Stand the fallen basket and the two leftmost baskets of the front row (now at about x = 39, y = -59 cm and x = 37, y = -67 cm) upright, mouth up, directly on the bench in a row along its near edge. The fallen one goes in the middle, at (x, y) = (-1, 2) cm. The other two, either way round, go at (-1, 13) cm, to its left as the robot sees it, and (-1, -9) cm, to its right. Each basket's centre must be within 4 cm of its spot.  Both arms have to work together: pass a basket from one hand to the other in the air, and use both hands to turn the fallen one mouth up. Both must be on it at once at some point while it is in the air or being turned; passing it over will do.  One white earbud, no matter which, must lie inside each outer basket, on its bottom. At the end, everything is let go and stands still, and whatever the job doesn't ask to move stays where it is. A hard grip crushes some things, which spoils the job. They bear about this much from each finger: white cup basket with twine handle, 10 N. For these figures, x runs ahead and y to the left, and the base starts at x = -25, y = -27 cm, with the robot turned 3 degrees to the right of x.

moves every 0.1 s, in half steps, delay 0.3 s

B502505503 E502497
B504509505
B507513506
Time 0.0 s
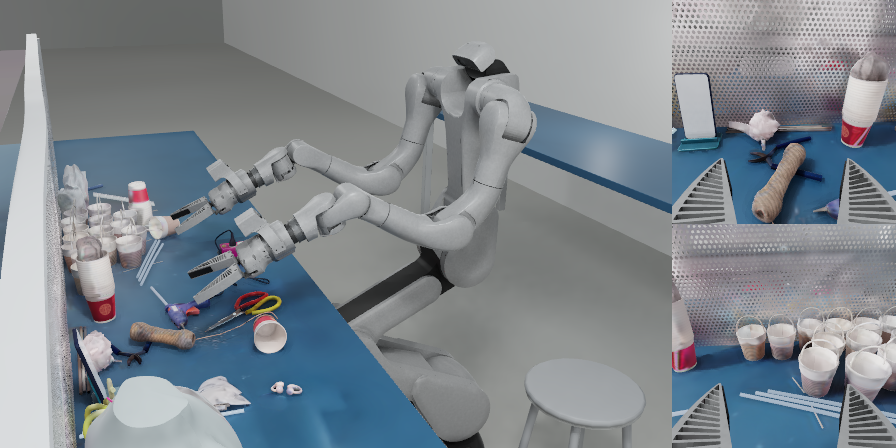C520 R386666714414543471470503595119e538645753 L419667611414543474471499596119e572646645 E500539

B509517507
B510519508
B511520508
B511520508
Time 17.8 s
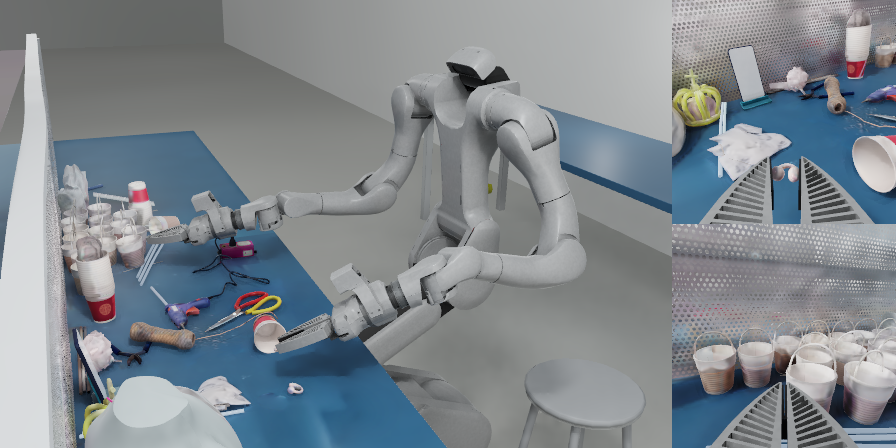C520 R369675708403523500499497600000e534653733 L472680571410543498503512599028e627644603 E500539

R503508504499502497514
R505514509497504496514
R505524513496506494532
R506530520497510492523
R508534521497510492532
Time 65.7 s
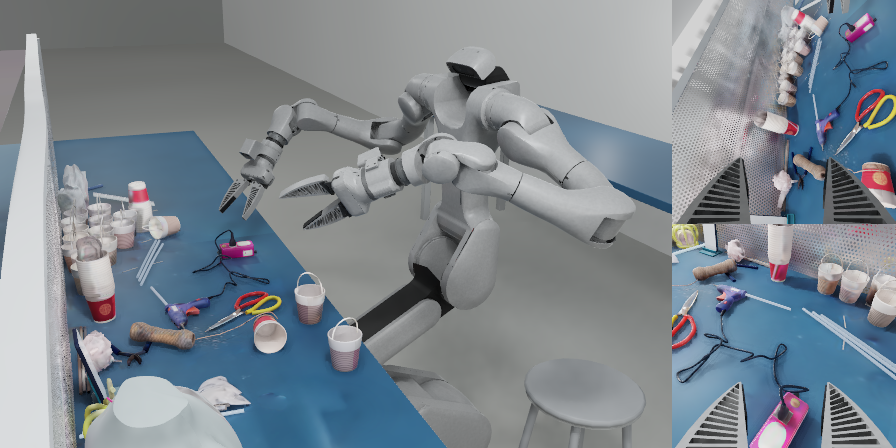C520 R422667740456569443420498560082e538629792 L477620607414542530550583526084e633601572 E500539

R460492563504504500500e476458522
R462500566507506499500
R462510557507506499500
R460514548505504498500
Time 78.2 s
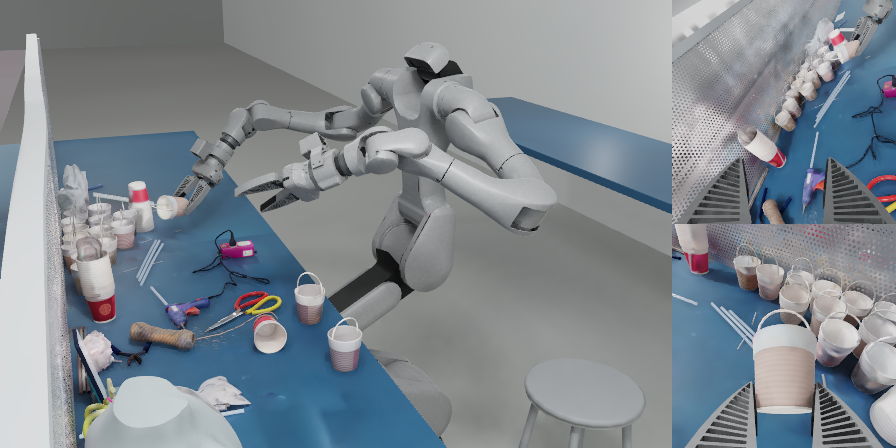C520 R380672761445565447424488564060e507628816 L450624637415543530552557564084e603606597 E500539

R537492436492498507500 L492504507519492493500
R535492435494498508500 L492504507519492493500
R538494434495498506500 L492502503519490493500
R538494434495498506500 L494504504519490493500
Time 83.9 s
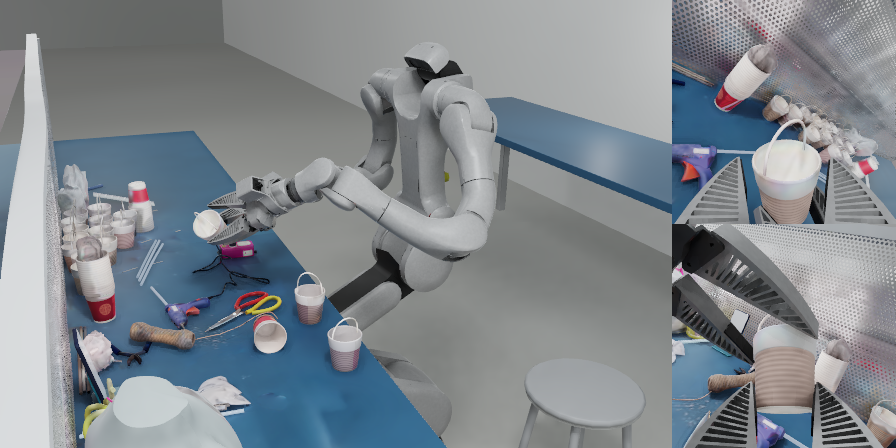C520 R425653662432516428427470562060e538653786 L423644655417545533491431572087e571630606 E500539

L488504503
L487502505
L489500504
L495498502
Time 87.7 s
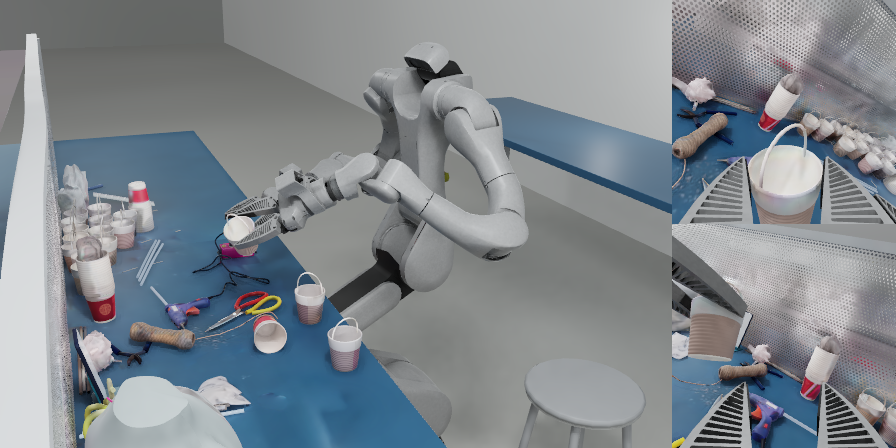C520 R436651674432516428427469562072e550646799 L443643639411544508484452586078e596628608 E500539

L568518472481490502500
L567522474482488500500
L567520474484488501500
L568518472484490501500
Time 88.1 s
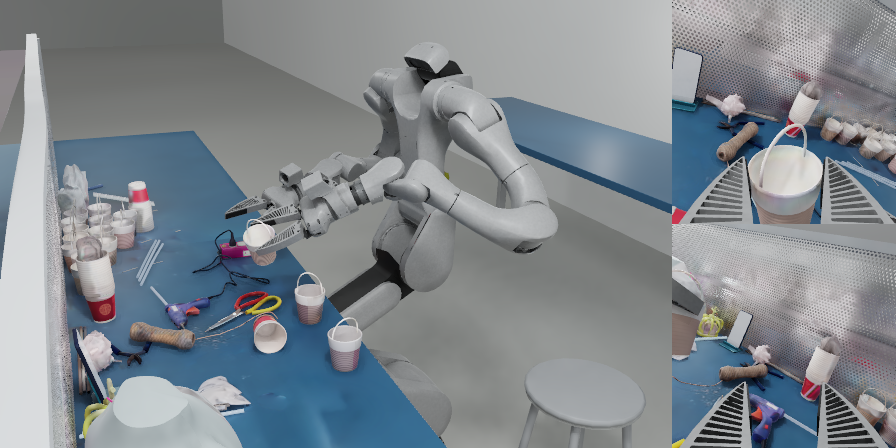C520 R436651674432516428427470562072e550646799 L457645630409541492477467591078e615625614 E500539

L569520470484490501500
L569520470484488501500
L567522470484488501500
L566522471484488501500
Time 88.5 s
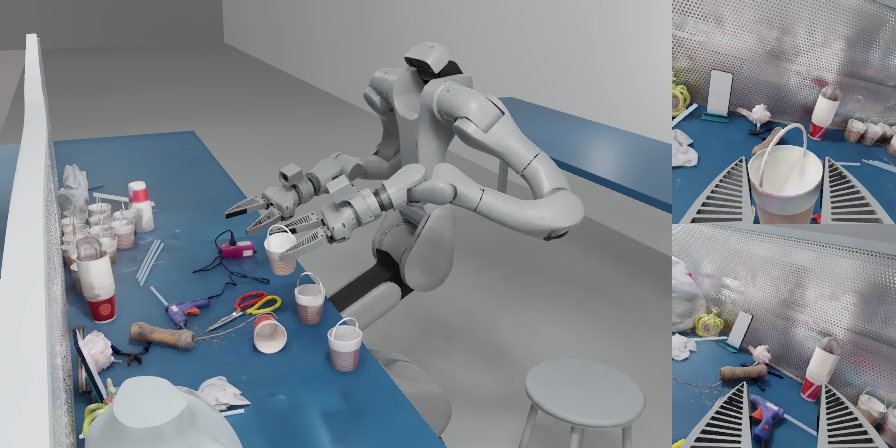C520 R437651674432516428427470562072e550646799 L469647623409537479470480593078e630619623 E500539

L566528471484490501500
L565532471484490501500
L557550473487490500500
L545560479491492500500
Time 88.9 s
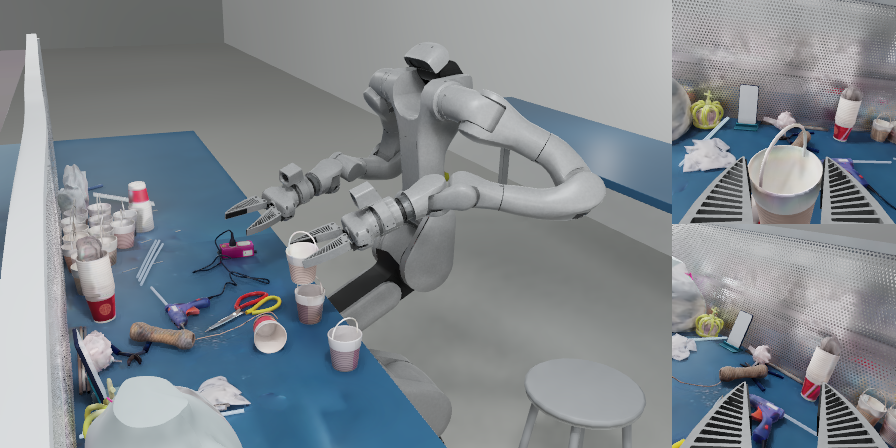C520 R437651674432516428427470562072e550646799 L481649616410530467463492593078e642612632 E500539

L530568483494494499500
L519570487
L509540491497498501500
L503532495e495524515
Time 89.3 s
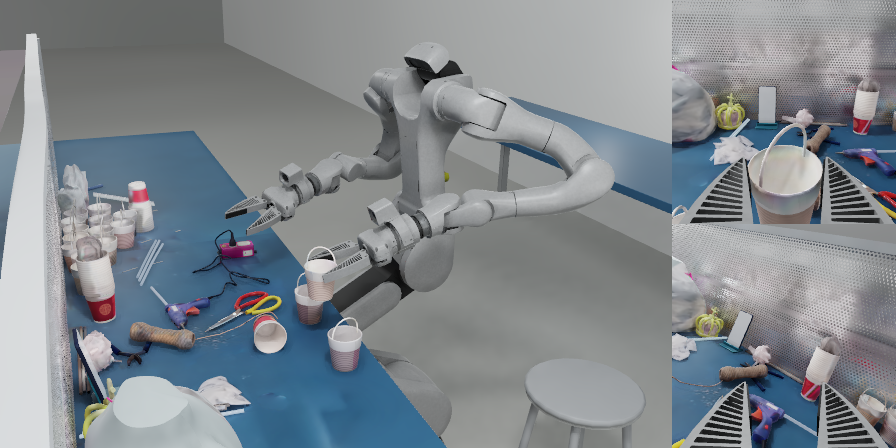C520 R437651674432516428427470562072e550646799 L490660612412527460458499591078e647609637 E500539

L499538497e492528516
L501540494
L498526495
L497522496
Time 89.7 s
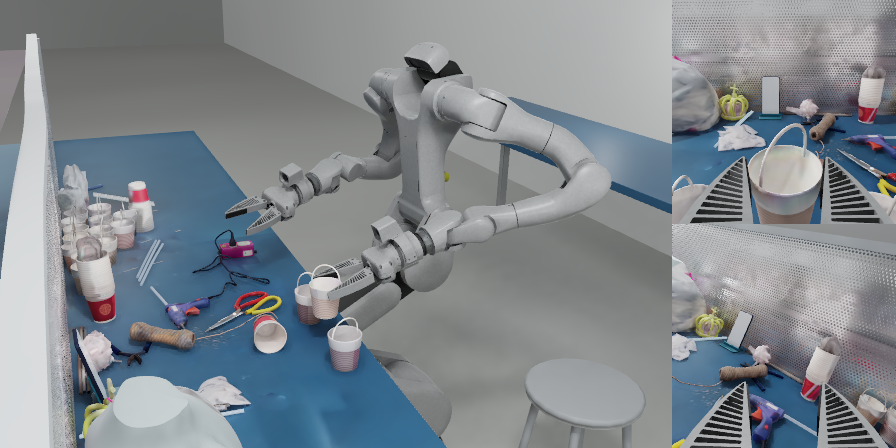C520 R436651674432516428427470562072e550646799 L492669611413526459458500591078e646612639 E500539

L498520499
L499518497
L499514497
L499512497
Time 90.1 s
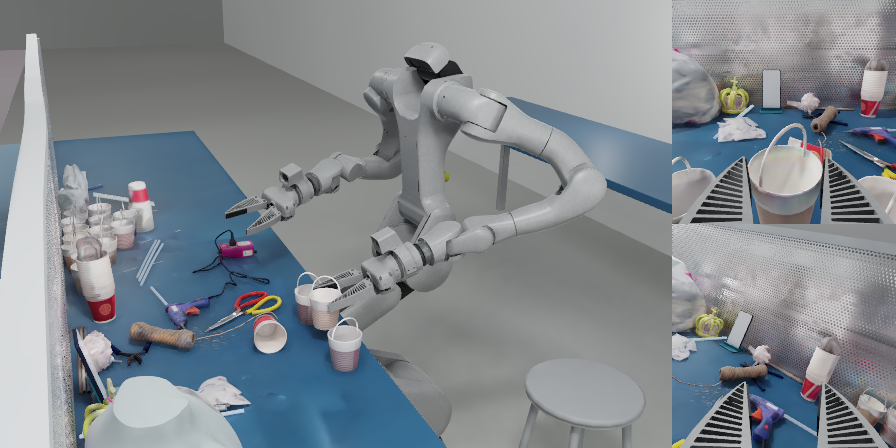C520 R436651674432516428427470562072e550646799 L492674611413526459458500591078e644615640 E500539

L498514499
L498514499
L499512497
L500506500
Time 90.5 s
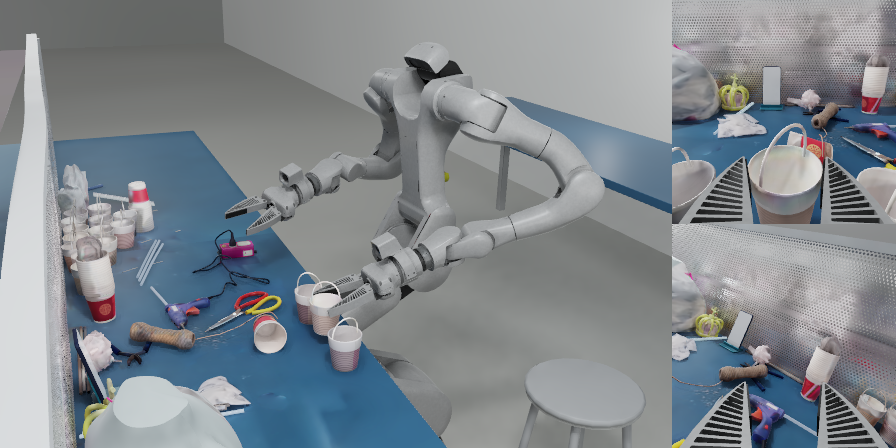C520 R436651674432516428427470562072e550646799 L492678611413526459458500591078e644617640 E500539

hold
hold
hold
hold
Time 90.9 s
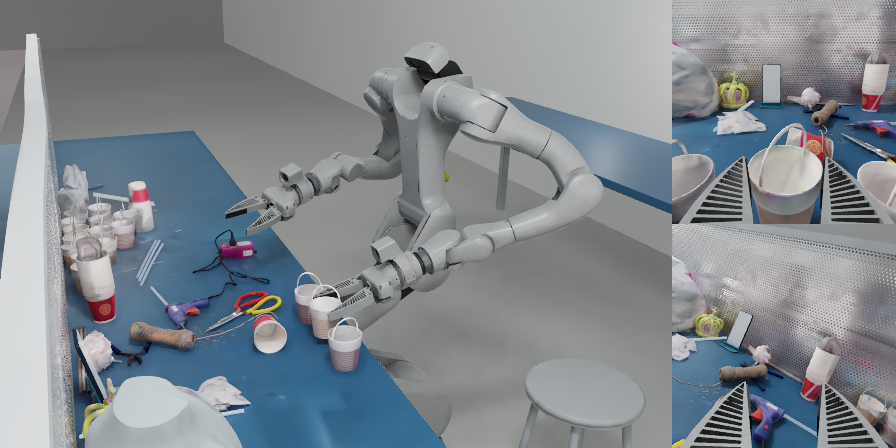C520 R436651674432516428427470562072e550646799 L492679611413526459458500591078e643618640 E500539

L499504497
L501508498
L500512500
L500514500
L500508500
L500508500
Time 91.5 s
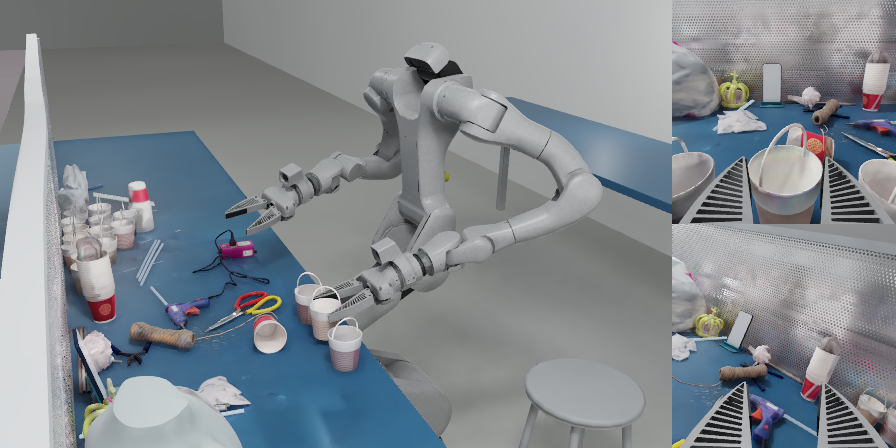C520 R436651674432516428427470562072e550646799 L492681611413526459457500590078e643619640 E500539

L500510500
L500506500
hold
hold
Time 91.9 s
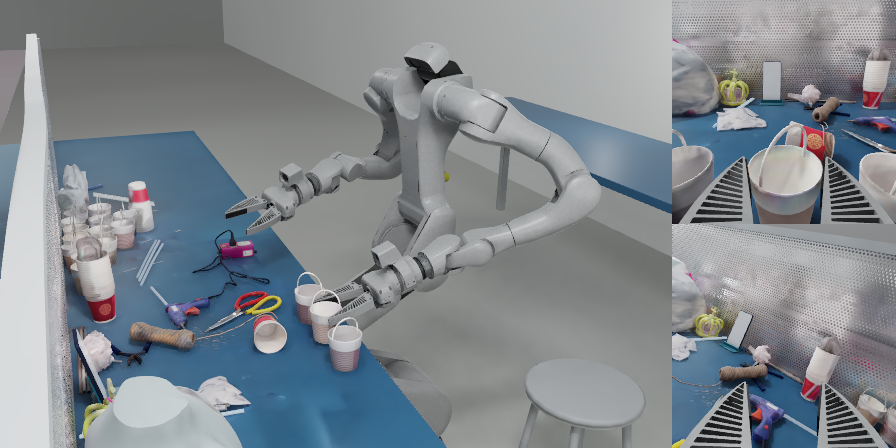C520 R436651674432516428427470562072e550646799 L492682611413526459457500590078e642619641 E500539

hold
L499500502498500499513
L500500500498500499513
L501500498500498500508
hold
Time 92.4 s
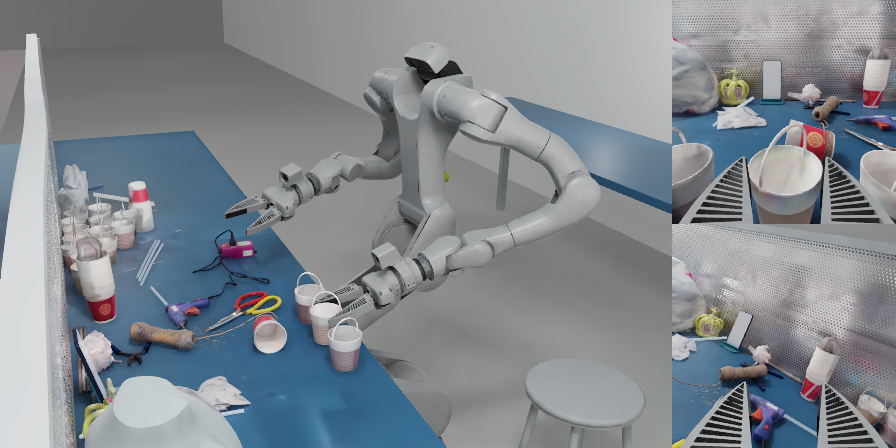C520 R436651674432516428427470562072e550646799 L492683611413526459458501591080e642620641 E500539

hold
hold
L514494507
L531486514
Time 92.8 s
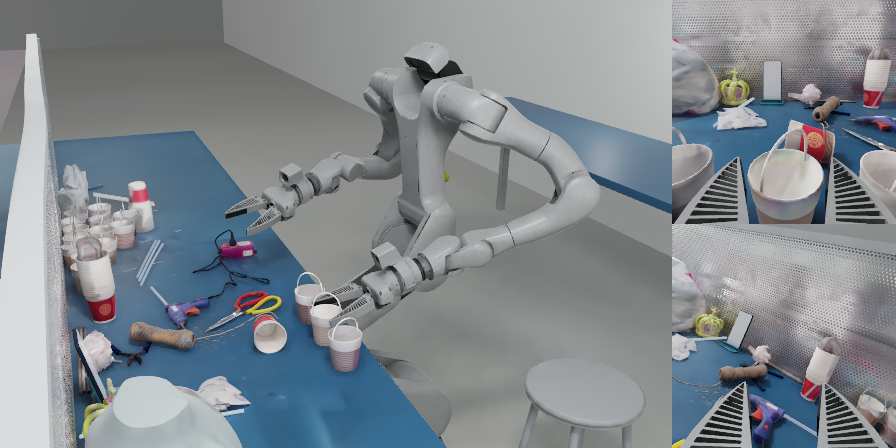C520 R436651674432516428427470562072e550646799 L492683611413526458457501590089e643619641 E500539

L548478520
L559474525
L559456525
L553440523
L543438520
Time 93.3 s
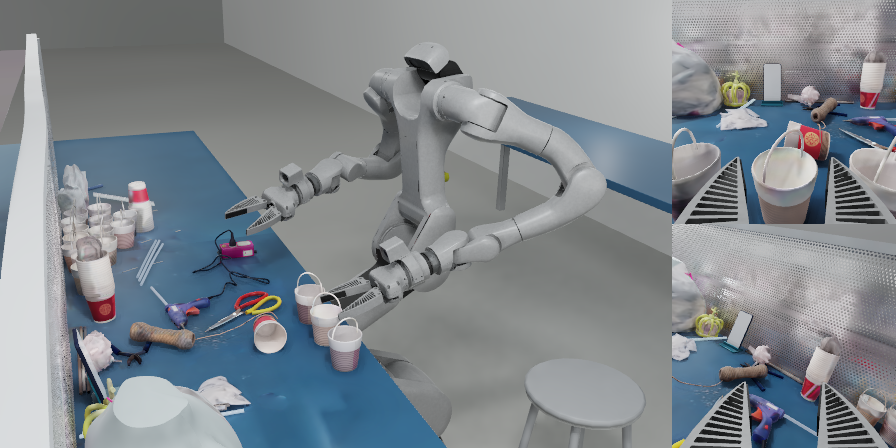C520 R436651674432516428427470562072e550646799 L499679615413525458457501590089e647612643 E500539

L535446519
L519470511e518462519
L509492504e509488518
L504500497
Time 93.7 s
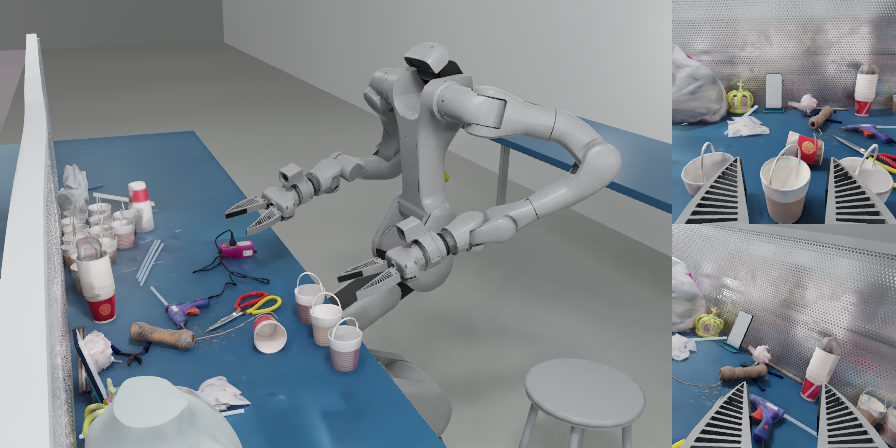C520 R436651674432516428427470562072e550646799 L508666618413526458457501590089e653601645 E500539

hold
hold
hold
hold
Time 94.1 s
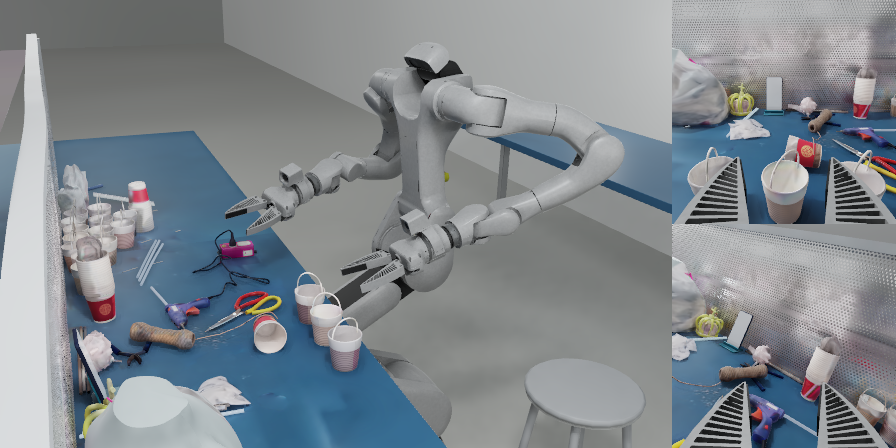C520 R436651674432516428427470562072e550646799 L509665619413525458457501590089e655598647 E500539

hold
hold
hold
hold
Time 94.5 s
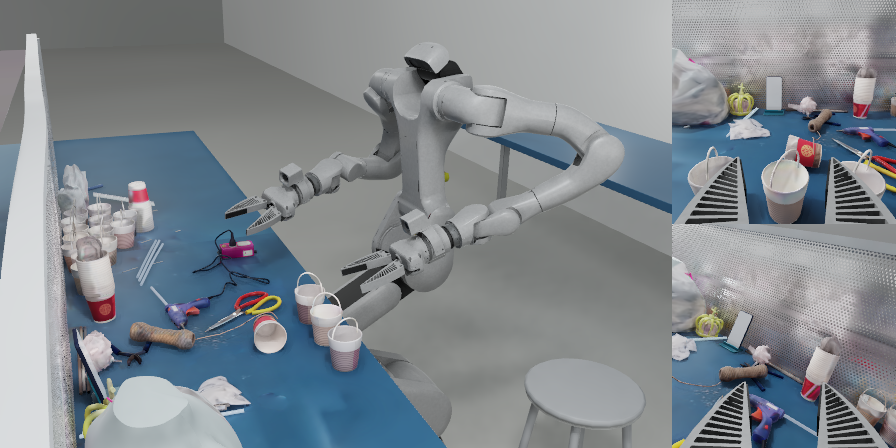C520 R436651674432516428427470562072e550646799 L509665619413526458457501590089e655597647 E500539

hold
hold
hold
hold
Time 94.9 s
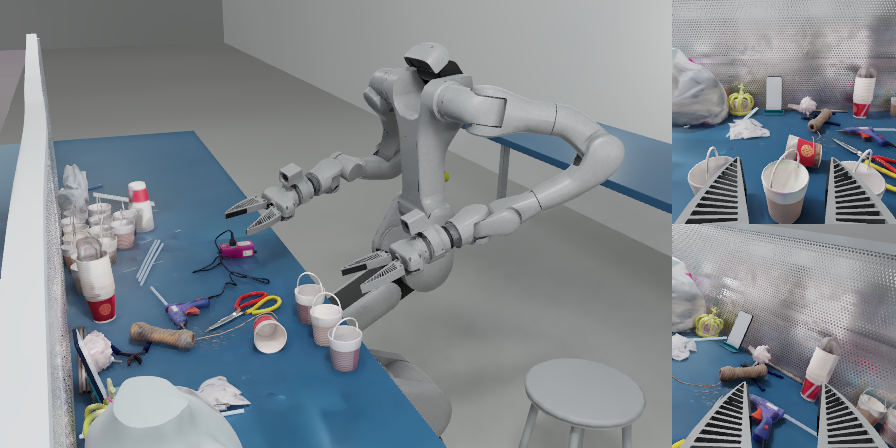C520 R436651674432516428427470562072e550646799 L509665619413526458457501590089e655597647 E500539

hold
hold
hold
hold
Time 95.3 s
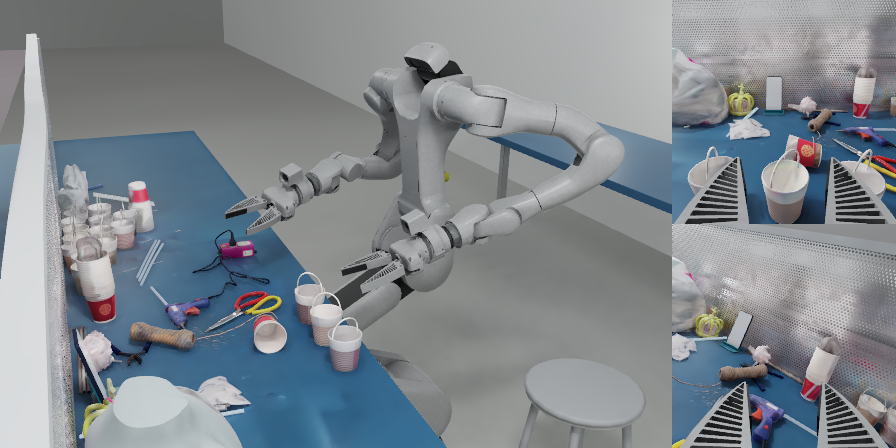C520 R436651674432516428427470562072e550646799 L509665619413526458457501590089e655597647 E500539

done
